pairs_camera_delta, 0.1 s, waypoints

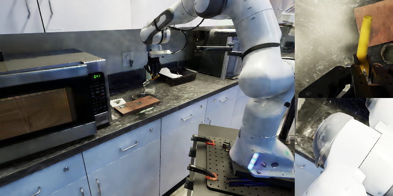R 44 -141 1148, 4 93 37, -92 18 -35, 15. Camera 496, -1 -91 -41

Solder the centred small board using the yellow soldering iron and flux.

position x=+14 y=-11 z=-61 rotation rx=-1.7 ry=-3.7 rz=-2.6 grip=-15
